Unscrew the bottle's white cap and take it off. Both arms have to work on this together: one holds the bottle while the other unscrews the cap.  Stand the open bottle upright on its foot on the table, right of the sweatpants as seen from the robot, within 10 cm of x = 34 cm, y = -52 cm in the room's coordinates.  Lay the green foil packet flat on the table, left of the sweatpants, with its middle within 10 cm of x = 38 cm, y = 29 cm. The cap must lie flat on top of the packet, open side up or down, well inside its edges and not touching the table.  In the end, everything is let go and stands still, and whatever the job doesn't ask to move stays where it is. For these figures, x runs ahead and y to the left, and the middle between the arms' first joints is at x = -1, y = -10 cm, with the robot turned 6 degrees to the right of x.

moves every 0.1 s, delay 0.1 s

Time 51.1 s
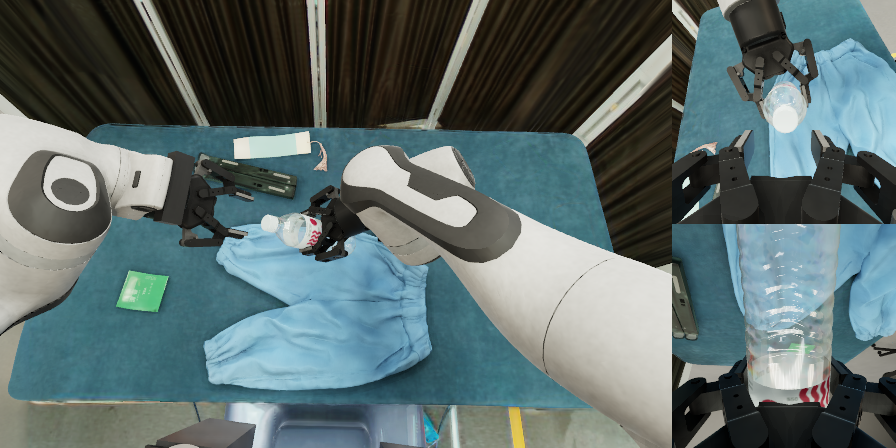C568 R486673313426567493510500400060e562563225 L465645311567574506486521403051e420550198

hold
hold
hold
hold
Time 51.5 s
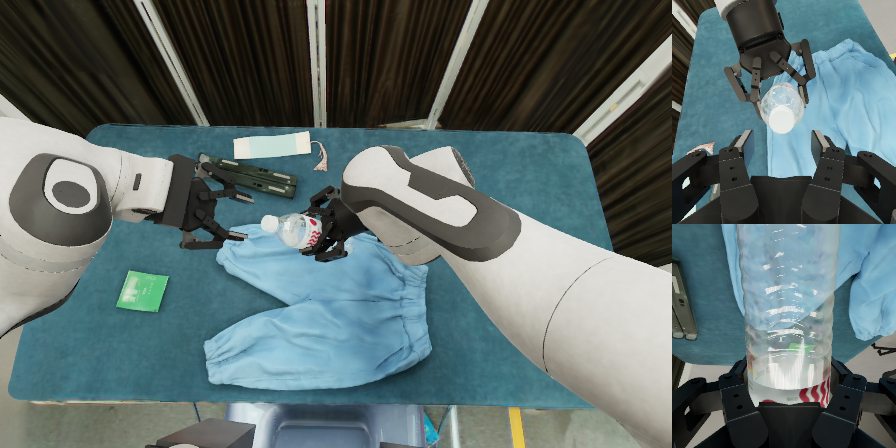C568 R486673313426567493510500400060e562563225 L465646311567574506486521403051e420550198

hold
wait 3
L507505501
L513508502
L517511503
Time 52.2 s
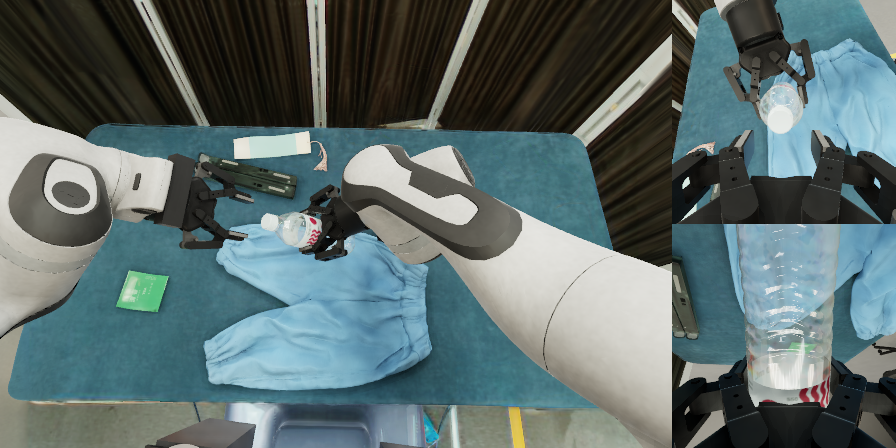C568 R486673313426567493510500400060e563563225 L465646311567574507487521403051e420550198

L519512503500500501500
L517512504
L513513505
L511513506
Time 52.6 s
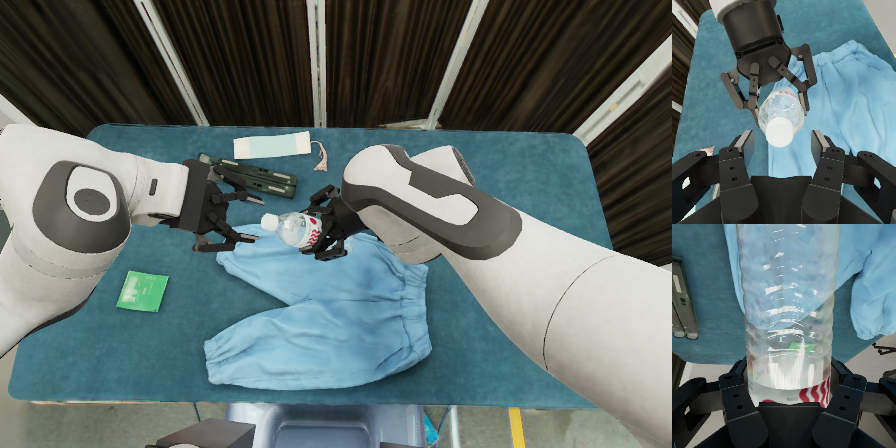C568 R486673313426567493510500400060e563563225 L469647310567574508487522403051e421550198

L509514506
L509516507
L509516507
L508514507
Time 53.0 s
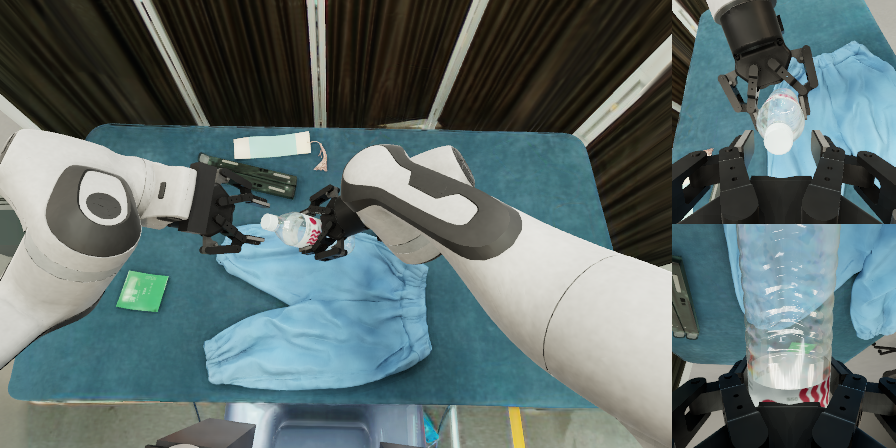C568 R486673313426567493510500400060e563563225 L471649310567574508488521403051e421550198

L506512507
L504510507
L503508507
L503507507
